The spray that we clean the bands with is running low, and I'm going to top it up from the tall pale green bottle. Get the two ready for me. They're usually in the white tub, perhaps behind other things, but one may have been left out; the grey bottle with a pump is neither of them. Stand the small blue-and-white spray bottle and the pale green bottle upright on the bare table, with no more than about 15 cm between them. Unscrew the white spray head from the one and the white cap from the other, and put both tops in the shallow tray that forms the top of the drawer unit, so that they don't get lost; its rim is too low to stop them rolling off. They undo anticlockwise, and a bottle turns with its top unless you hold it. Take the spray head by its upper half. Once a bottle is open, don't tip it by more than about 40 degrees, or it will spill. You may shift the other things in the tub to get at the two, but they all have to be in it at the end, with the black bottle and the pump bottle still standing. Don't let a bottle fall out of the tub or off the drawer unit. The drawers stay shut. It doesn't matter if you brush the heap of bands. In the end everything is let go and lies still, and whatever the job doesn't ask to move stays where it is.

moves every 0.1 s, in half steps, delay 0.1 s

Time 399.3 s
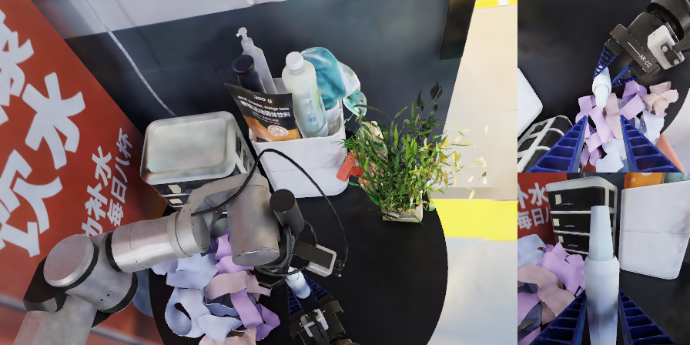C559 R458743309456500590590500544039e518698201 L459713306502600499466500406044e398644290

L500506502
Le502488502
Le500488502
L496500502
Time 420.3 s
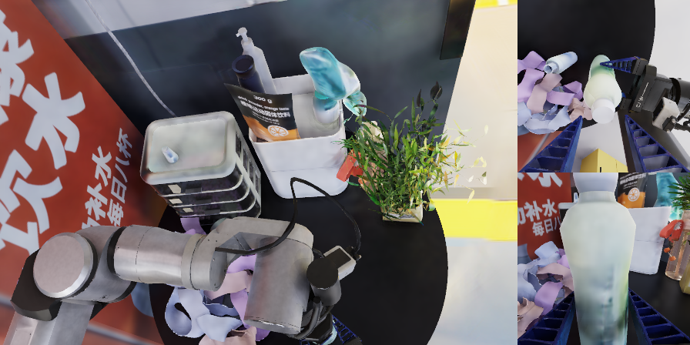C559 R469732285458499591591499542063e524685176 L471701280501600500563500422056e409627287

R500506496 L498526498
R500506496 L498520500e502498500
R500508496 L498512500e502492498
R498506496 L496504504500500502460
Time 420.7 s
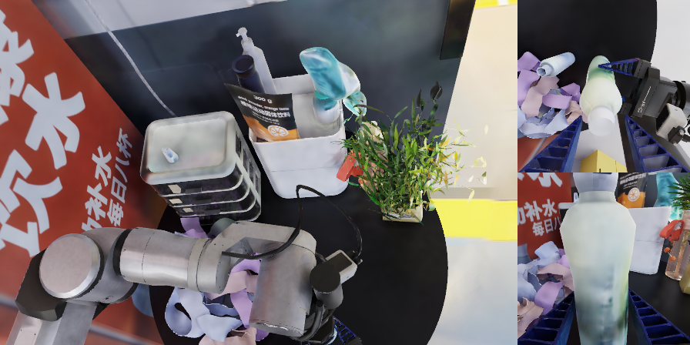C559 R469732285458499591591499542063e525685176 L471706280500600500563500422056e409628287

R500506496 L498500502500500500460
R500508496 L498500502500500500460
R498508496 L500500500500500500470
R498506496 L500500500500500500470
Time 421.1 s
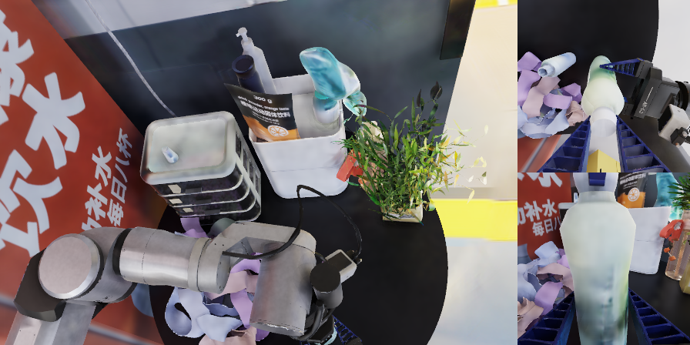C559 R469732285458499591591499542063e525685176 L471706280500600500563500422031e409627287

R500506496 L500500500500500500470
R500508496 L500500500500454500490
R498508498 L500498500500406500490
R498506498 L498498500500396500490
R500506498 L498496500500396500490
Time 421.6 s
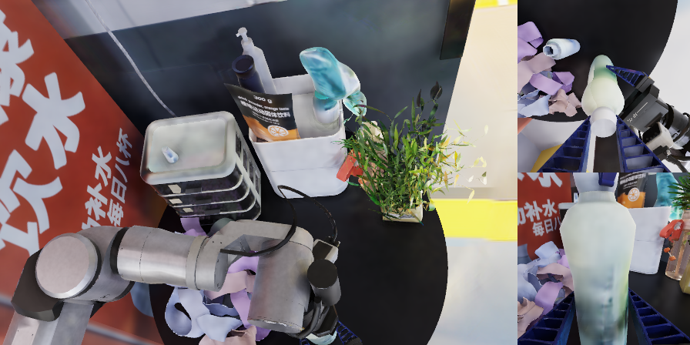C559 R469732285458499591591499542063e524685176 L471706280500600500595500468031e408627287

R500508496 L498496500500396500490e486510505
R500508498 L498496500500396500490e487514507
R500508498 L500496500500396500490
R500508498 L498498500500396500490
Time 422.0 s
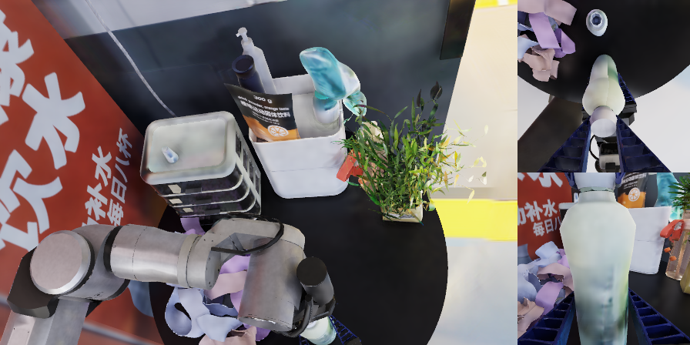C559 R469732285458499591591500542063e524685176 L471705280500600500588500548031e405627288

R500508498 L498496500500428500490
R500506498 L498496500500458500490
R500506498 L498492500500480502490e498504500
R500508498 L498488500e500504500
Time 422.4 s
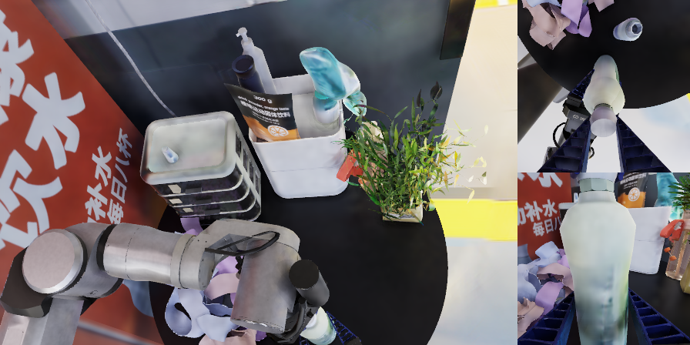C559 R469732285458499591591500542063e524685176 L471703280500600500563500577031e404626288

R502508498 L498492500
R502506498
R502506498
R502508498
R502506498
R502506498
R502508498
R502506498
R502506498 L497478506500502500490
R502506498 L493456513500504500490
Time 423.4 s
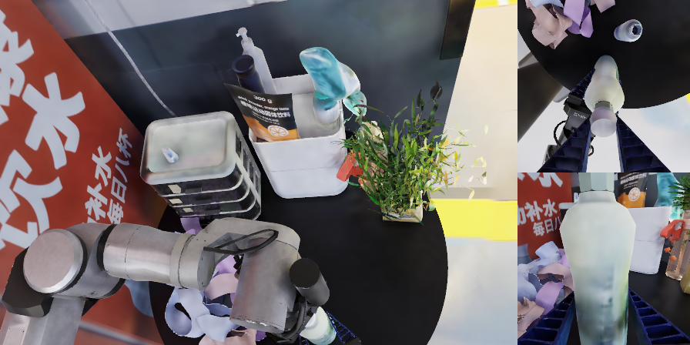C559 R468732285458499591591499542063e525685176 L470701280500600499564501577031e403626288

R502506496498500500535 L481460538502510502490
R504504496498500500535 L476472554502516500490
R504500496500500500528 L469480561502516500490
R504488498502500500509 L469484559502516502490
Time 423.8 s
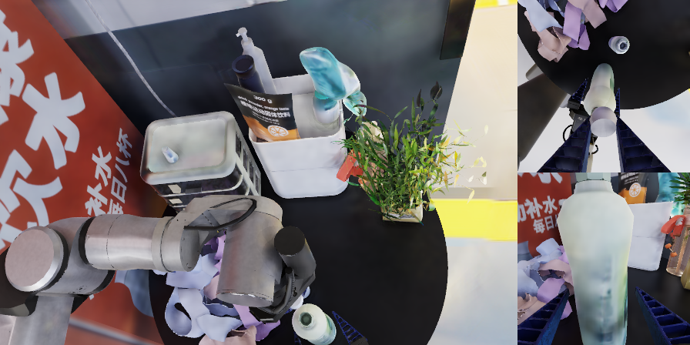C559 R469733283458501591591500542096e525684175 L465694290499600501573500569031e400623289

R510474481 L471486561504516502490
R517462468 L471488563504516502490
R521456464 L469490563504518502490
R523454462 L469492563504518502490
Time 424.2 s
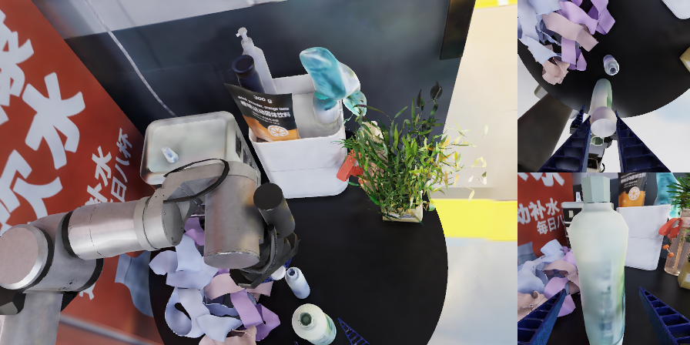C559 R471729277457502591591500543097e528678171 L458691302497600504582500557031e395622290

R523454462 L467494563504516504490
R521454462 L467496563506516503490e488486499
R512468481 L467498563506518503490e486486499
R506484498 L467496565508518503490
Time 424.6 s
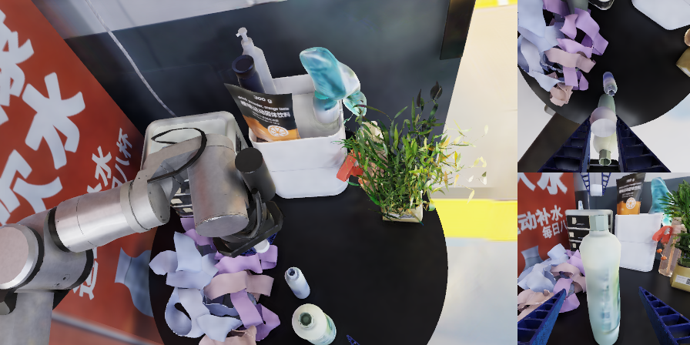C559 R475722269458502591591501542097e531671166 L451690315495600508590501544031e392621290

R502490506 L467498565508518501490
R502490506 L467500563508520501490
R502490506 L465504563508518501490
R502490506 L467504563508518501490
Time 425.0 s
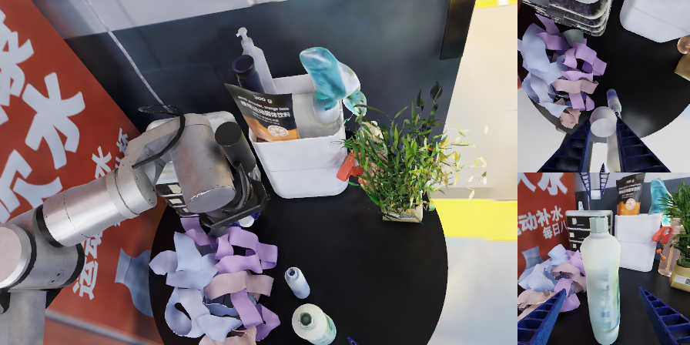C559 R475722269458501591591500542097e531670166 L444690328495599515596500529031e389621290

R502494504 L465504563508518501490
R500496502 L465504563510518501490
L463504563510518501490
L463506561508520501490
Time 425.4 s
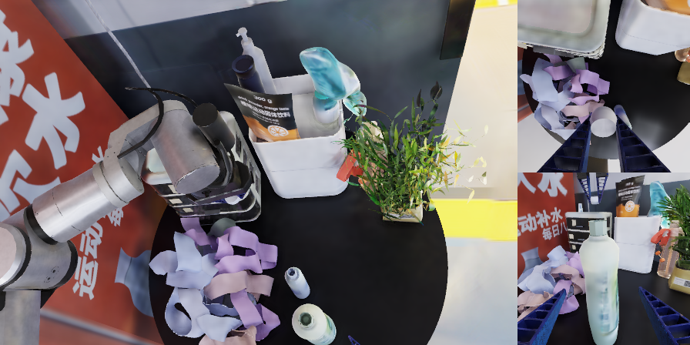C559 R475721270458500591591500542097e531670166 L436690341497598522599500514031e386622291

L463506561508518501490
L461504561510516499490
L461504559510518499490
L459504560508518499490
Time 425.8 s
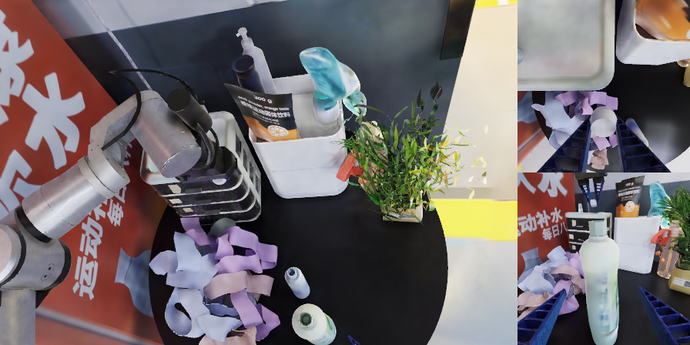C559 R475721270458500591591500542097e531670166 L428691353500596528600500498031e383623291

L461504559506518500490
L459502562506516500490
L463504559506514498490
L466508555506514498490
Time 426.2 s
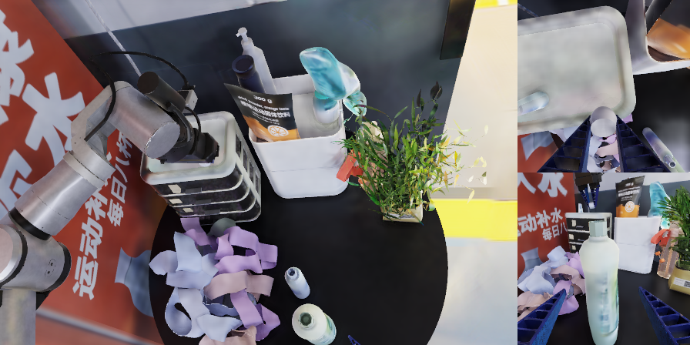C559 R475721270458500591591500542097e531670166 L420692365504595531599501484031e382626291

L481522532504506498490
L495534510
L502522500500500500522
L502504500500500500522
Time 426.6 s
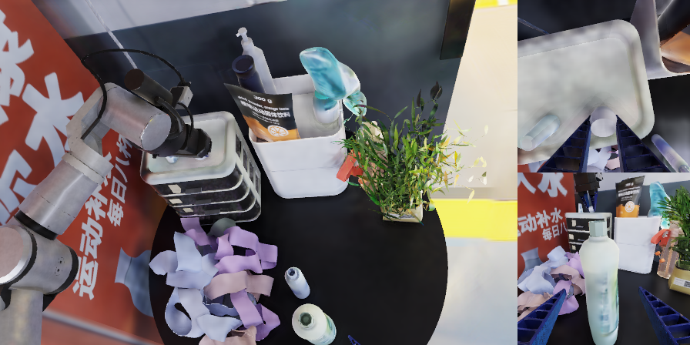C559 R475721270458500591591500542097e531670166 L417697369506594532598500481033e383628292

L502496500500500500517
L502496500
L502480496
L501466490
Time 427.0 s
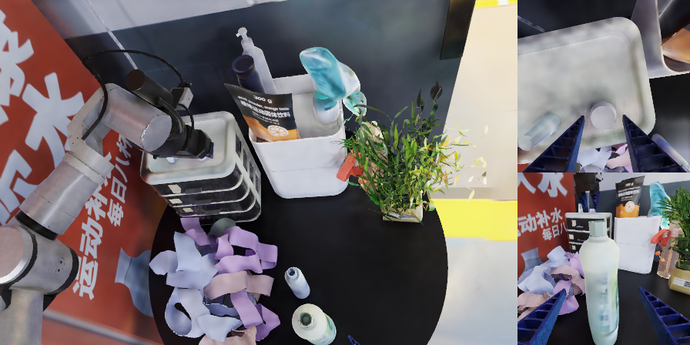C559 R475721270458500591591500542097e531670166 L417695368506595532598500481051e382628292

L501464492
L502482496
L502486498
L502482496
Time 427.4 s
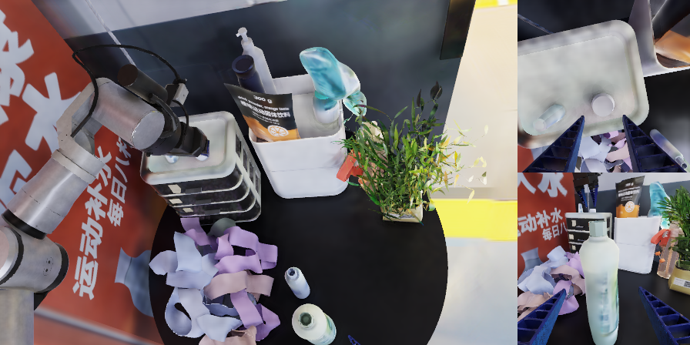C559 R475721270458500591591500542097e531670166 L417690366506595532598500481051e380625291

L502480496
L502484496e492502499
L502486498
L506490498
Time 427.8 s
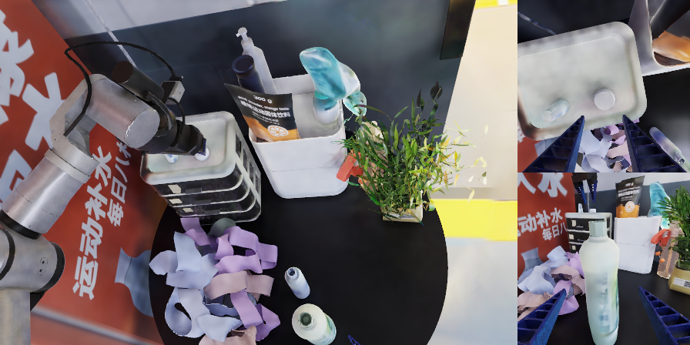C559 R475721270458500591591500542097e531670166 L417687365506595532598500481051e379624291

L502490498
L502488498
L502490498
L502494500
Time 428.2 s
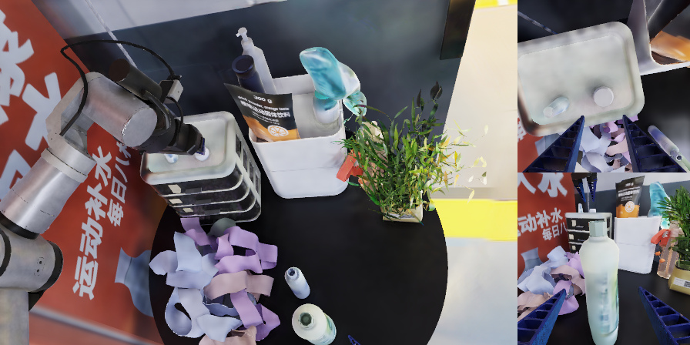C559 R475721270458500591591500542097e531670166 L417685365506595532598500481051e378624291

hold
hold
hold
hold
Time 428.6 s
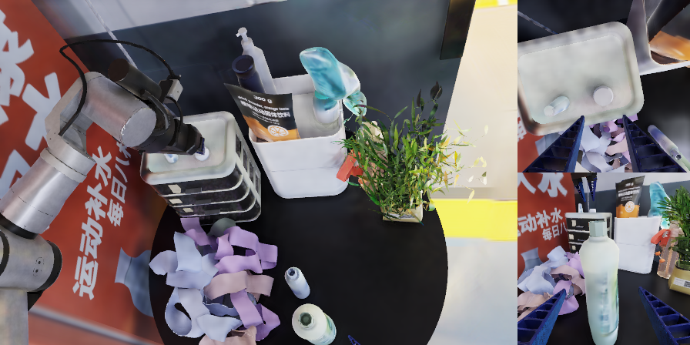C559 R475721270458500591591500542097e531670166 L417685365506595532598500481051e378623291

hold
hold
hold
hold
